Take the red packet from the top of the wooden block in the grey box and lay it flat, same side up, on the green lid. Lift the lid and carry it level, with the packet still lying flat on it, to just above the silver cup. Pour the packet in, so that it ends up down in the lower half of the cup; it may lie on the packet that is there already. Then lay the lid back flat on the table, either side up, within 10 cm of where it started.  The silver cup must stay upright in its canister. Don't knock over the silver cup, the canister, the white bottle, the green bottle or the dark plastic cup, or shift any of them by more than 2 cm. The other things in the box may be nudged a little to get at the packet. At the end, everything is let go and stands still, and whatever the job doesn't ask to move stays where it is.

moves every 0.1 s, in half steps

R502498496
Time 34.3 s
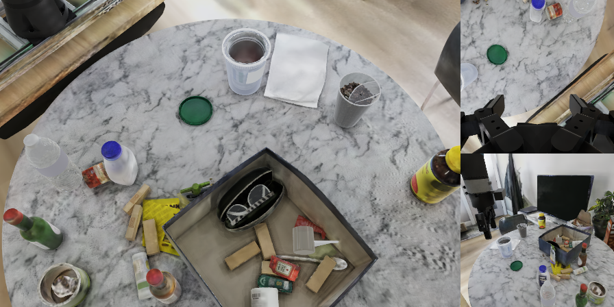C563 R433613393499600502401499489085

R512492482500496500500
R523484459500490500500
R539478435500484500500
R552476413500480500500
R568478393500476500500
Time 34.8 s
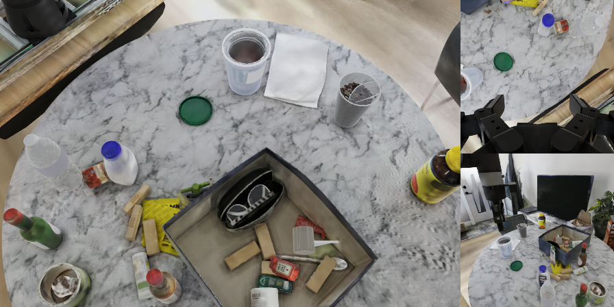C563 R440609380499600502402499479085

R581484374500472500500
R593494360500468500500
R605506348500466500500
R615524342500462498500
R625546335500462498500
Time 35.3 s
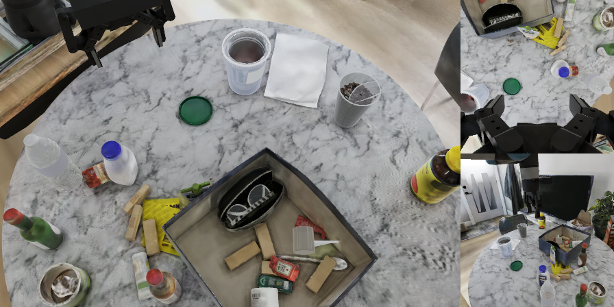C563 R463609346499600501411500454085

R633568335500460500500
R637590339500460500500
R637612351500458500500
R635632361500460500500
R631646377500460500500
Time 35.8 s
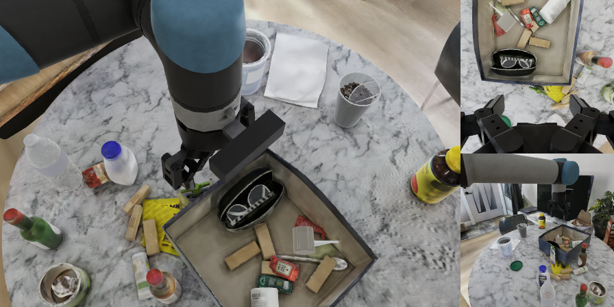C563 R493632311500600500429500429085

R622658391502462500500
R612664410502464500500
R600666426500466500500
R589660444500468500500
R575650460500472500500
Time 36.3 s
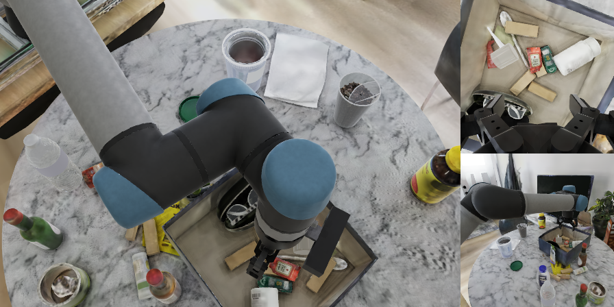C563 R517667293500600500451500413085

R561632473500476500500
R548612483500482500500
R534586489502486500500
R520556498502492502500
R510528502
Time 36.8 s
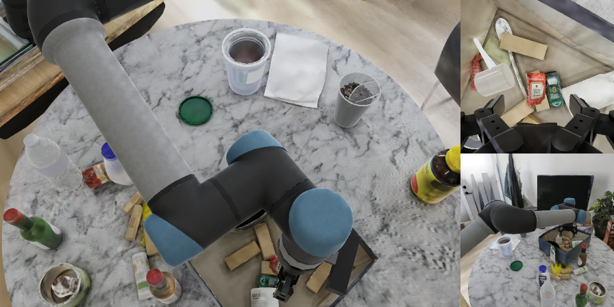C563 R525686289500600500462500408085

R502512504
R500508504
R500508504
R500506504
R500506504
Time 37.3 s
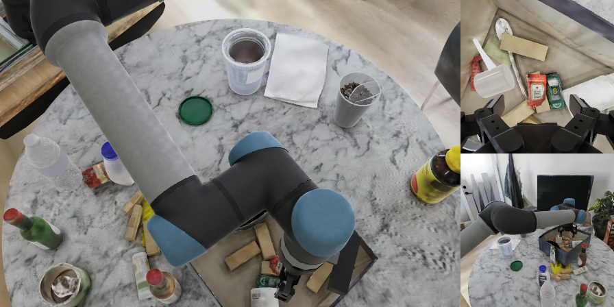C563 R526687289500600500462500408085

R498506504
R500504502
hold
hold
hold
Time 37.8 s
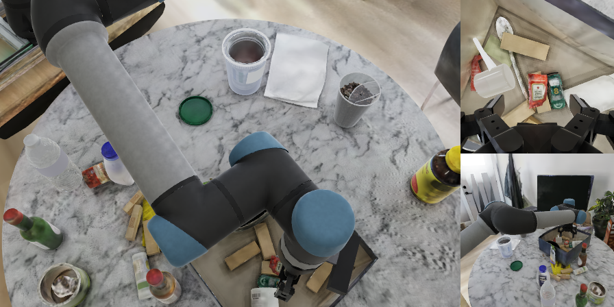C563 R526687289499600501462500408085

hold
R510506496500500500460
R518510492500498500460
R526514487500498500461
R526514487500498500475
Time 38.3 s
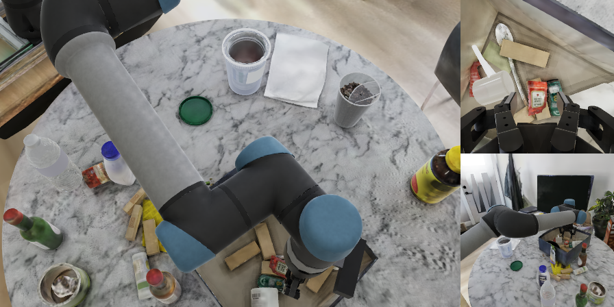C563 R529689288499600501463500407048

R518520492500500500490
R508524496
R500526500
R500524500
R500524500
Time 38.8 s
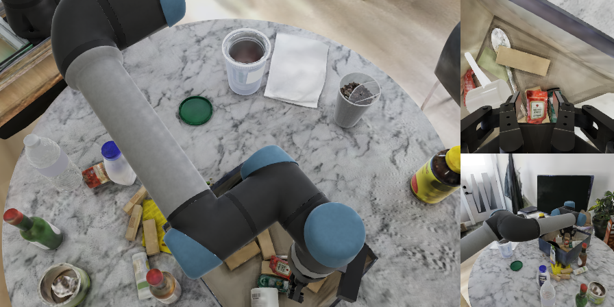C563 R530694287499600500463500407043

R500520500
R500518500
R500514500
R500512502
R500510502
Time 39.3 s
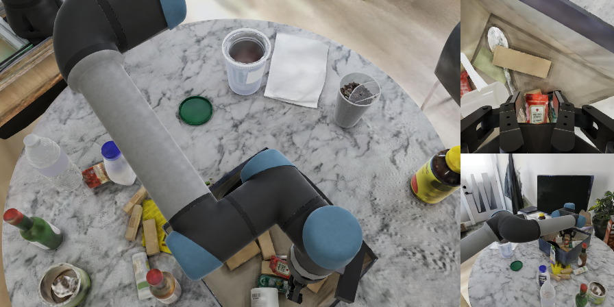C563 R530696287499600501463500407043

R500508502
hold
hold
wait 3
R500502500500500500460
R500502500500500500460
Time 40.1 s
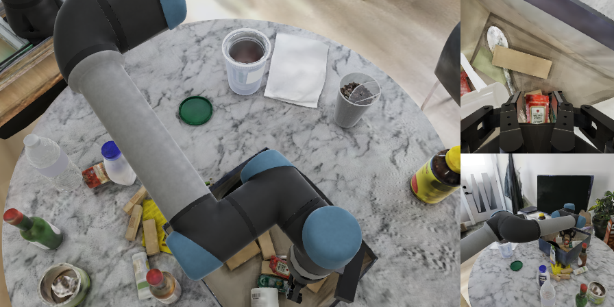C563 R530697287499600500463500407035

R500500500500500500460
R500500500500500500471
R500500500500500500472
R500500500500500500472
R498496500
R498490500
R500478500
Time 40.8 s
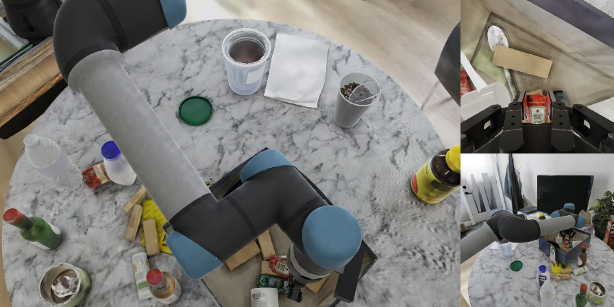C563 R530697287499600501463500407027

R500468498
R502458496
R502460496
R502468496
R502478496
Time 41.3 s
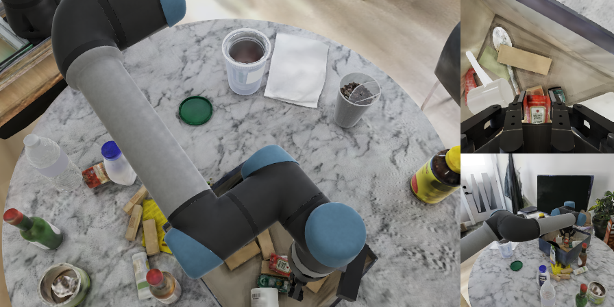C563 R530693287499600501463501407027

R502482496
R502482496
R502484496
R502484496
R502488496
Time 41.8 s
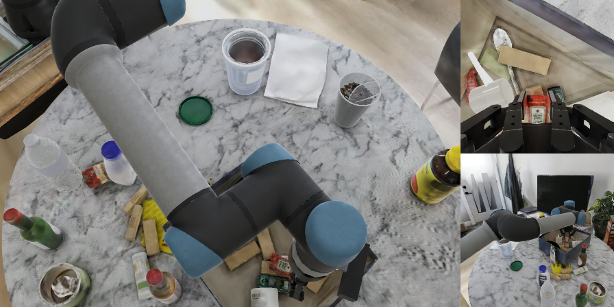C563 R530692287499600501463500407027

R500492498
R500494498
hold
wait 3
R498496502
R496480512500504500490
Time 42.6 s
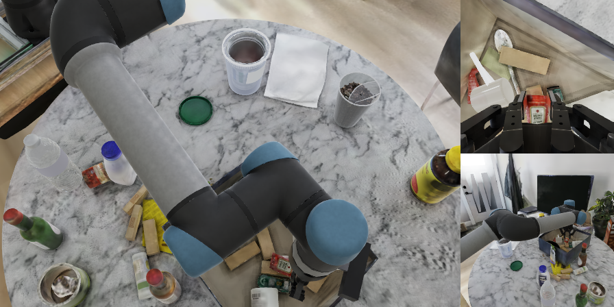C563 R530690287499600500463500407027

R491458524500508500490
R487434540500512500490
R479418556500512500490
R472408575500516500490
R462404589500518500490
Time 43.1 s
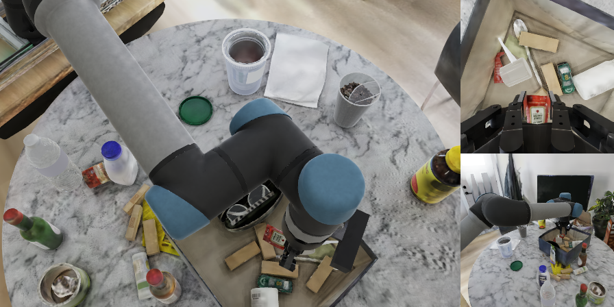C563 R525674298499600501454500411027

R454406601500518500490
R446412611500518498490
R438422617500518498490
R436432615498518500490
R438444607498516500490
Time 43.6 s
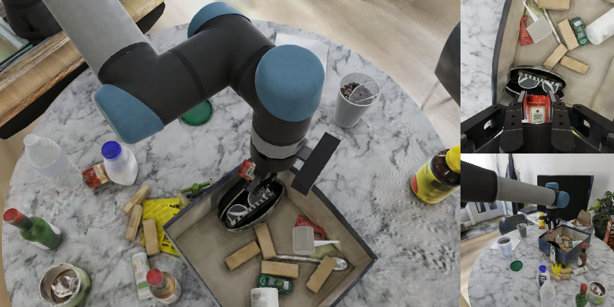C563 R514657321500600501443500418027

R446458595500512500490
R456472575500510500490
R473486549
R488496522
R498500508
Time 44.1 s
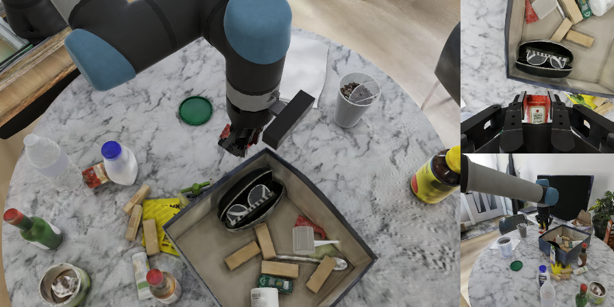C563 R505651335500600500437500422027

hold
hold
R502502502
R502502502
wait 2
R498512506
R493536524500506500490
R485568548500512500490
R474594577500516500490
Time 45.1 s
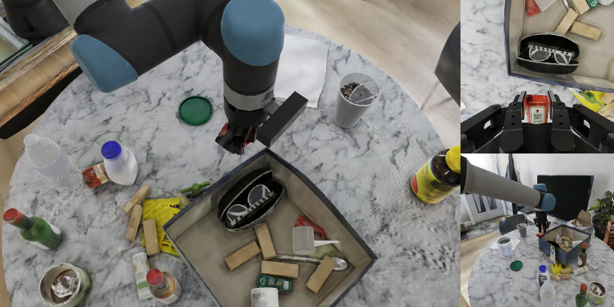C563 R503659341500600500434500425027

R460612599500518500490
R446622617500522500490
R435620629500524500490
R427612636500524500490
R423594632500520500490
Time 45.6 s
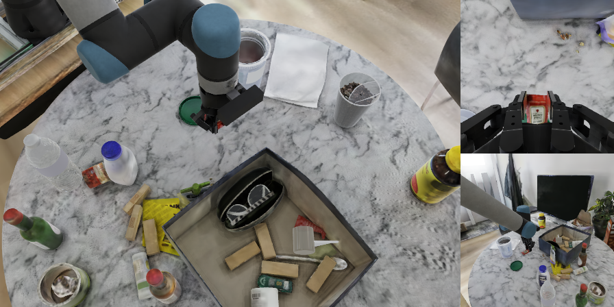C563 R490685368499600500422500438027

R426576618500518498490
R438554593500514498490
R459532559500510500490
R483512526
R496502506
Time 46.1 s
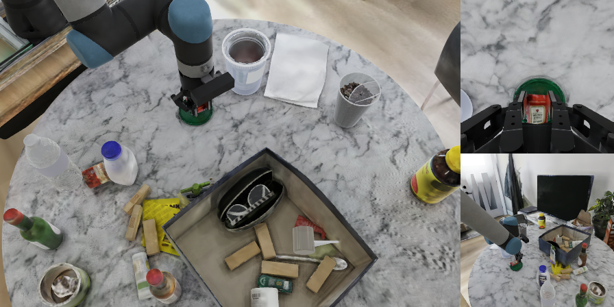C563 R479695384499600500417500444027

hold
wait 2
R502510496
R502522494
R500526494
R500520496
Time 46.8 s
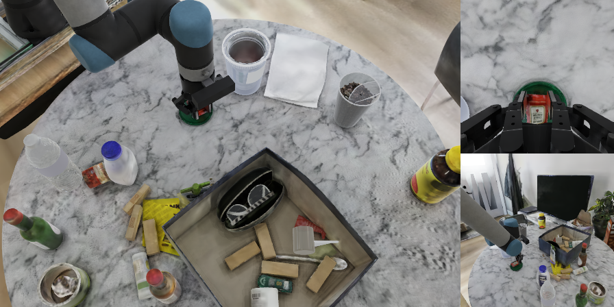C563 R480698384500600500417500444027

R498516498
R498516498
R498514498
R500508500500500500514
R498504500500500500511
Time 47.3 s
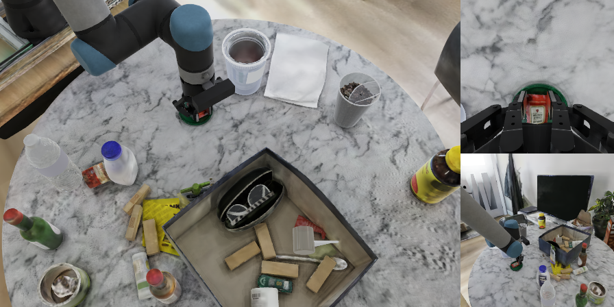C563 R480700384500600500417500444031

R498504500500500500511
R498502498
hold
R500498500
R500494500
R500488500
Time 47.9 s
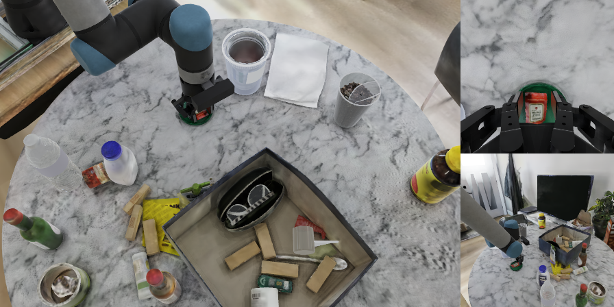C563 R479700384500600500417500444038

R490490498
R482492496
R476498497
R482496496
R482498498500500500478
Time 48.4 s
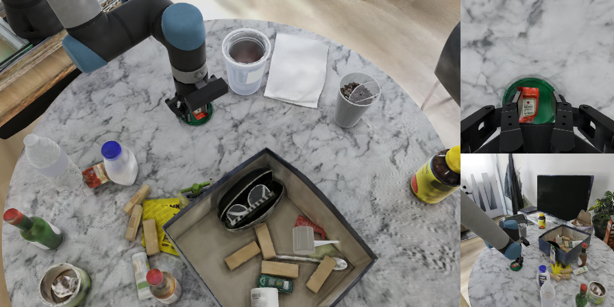C563 R476699383500600500417500444037

R484496498500500500478
R482498498500500500481
R484496496
R484498496
R490498498
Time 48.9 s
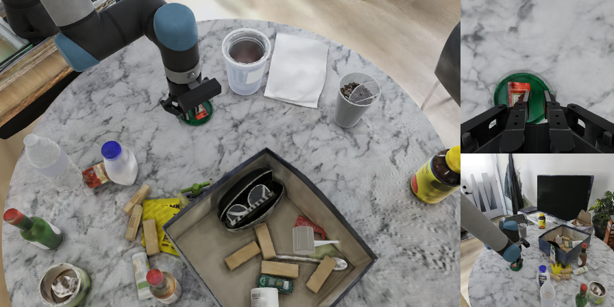C563 R472699383499600500417500444017

R490498498
R492496498
R490496498
R490498498
R490498498
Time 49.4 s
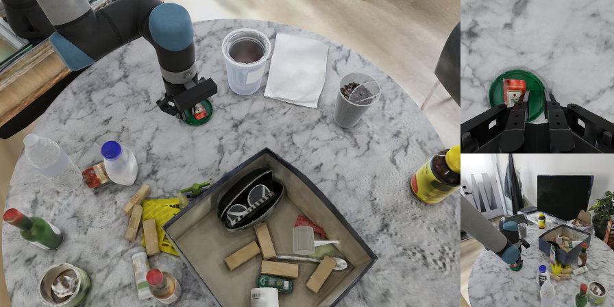C563 R470699383499600500417500444017

R492498498
R494496498
R494498498
R494498498
R494498498
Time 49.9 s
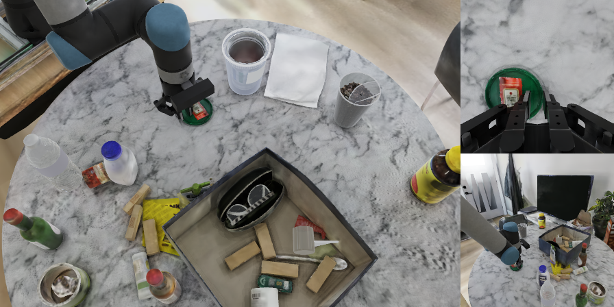C563 R469699383499600500417500444017

R494498498
R494498498
R496498500
R496496498
R496496498
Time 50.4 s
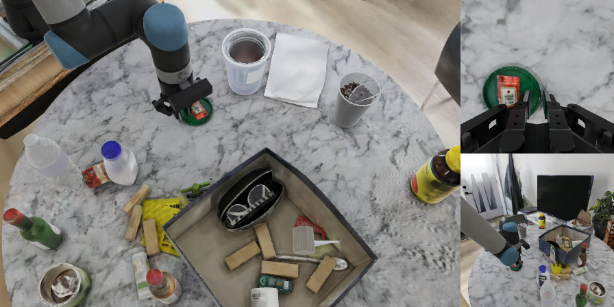C563 R468698383499600500417500444017

R494496498
R494496500
R494494500
R498496498
hold
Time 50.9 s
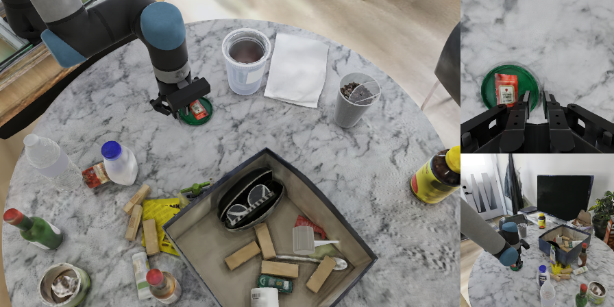C563 R467698383500600500417500444017

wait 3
R498504500
R498510500
R500514500
R500516500
R500512500
R500510500
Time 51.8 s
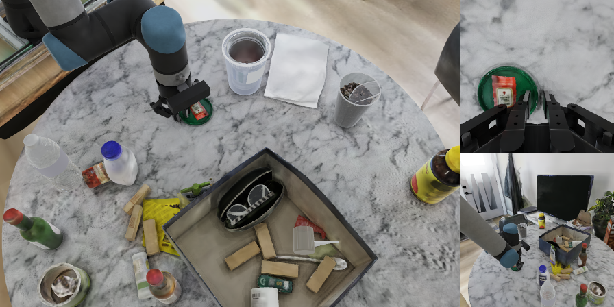C563 R467700383500600500417500444017

R500510500
R500510500
R500508502
R500504502
R500504502
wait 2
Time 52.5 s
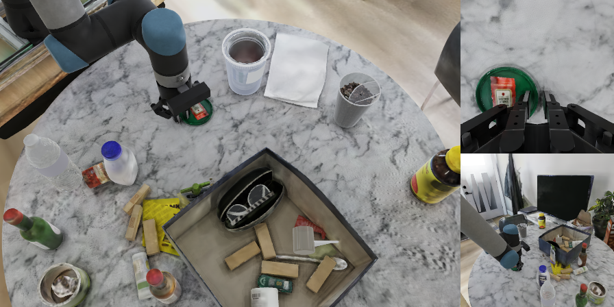C563 R467701383500600500417500444017

hold
hold
R500500500500500500483
R500500500500500500483
R500500500500500500485
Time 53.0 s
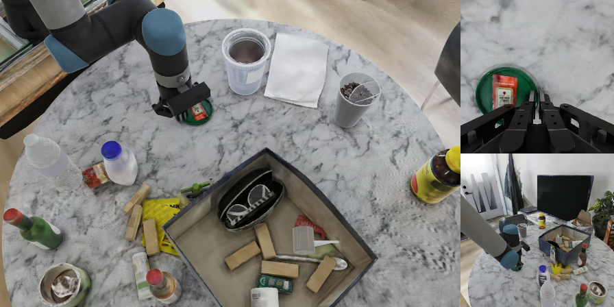C563 R467701383500600500417500444004

hold
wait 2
R500496500
R500492500
R500482500
R500472500
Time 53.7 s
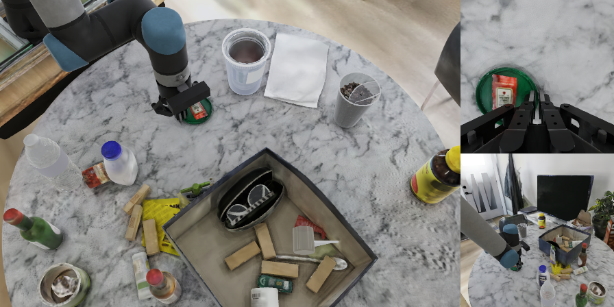C563 R466700383499600501417500444004

R502472498
R502482496
R502492496
R502494498
R502494498
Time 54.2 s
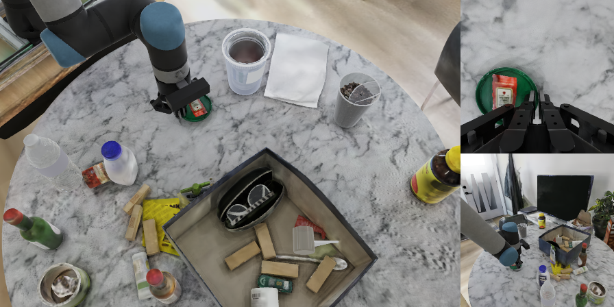C563 R466698383499600501417500444004

R502494498
R502496498
hold
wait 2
R506486498
R522448498
